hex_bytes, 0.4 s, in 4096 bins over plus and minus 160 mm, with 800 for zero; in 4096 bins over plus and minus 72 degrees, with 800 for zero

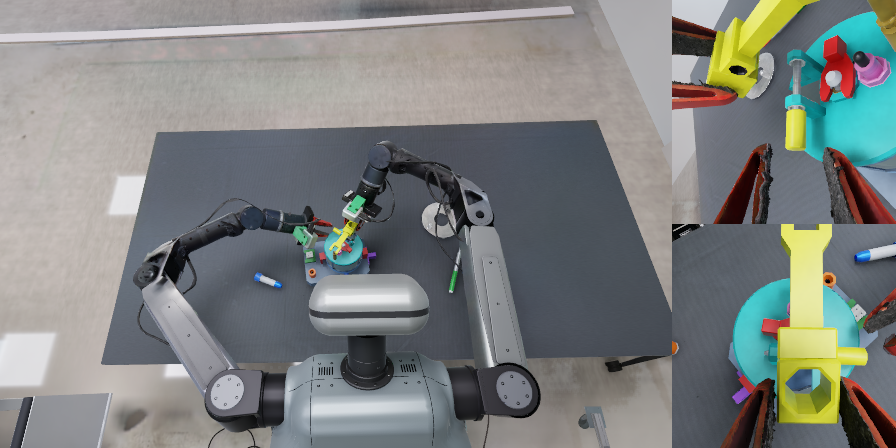R 29 966 420, -33 80 -50, -84 0 55, 28. L -47 995 421, 87 50 3, -39 71 -59, 27. Camera 1189, -2 92 40, 100 2 0

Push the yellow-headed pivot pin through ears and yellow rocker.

800800800800800800FFF80880587D800800800B08
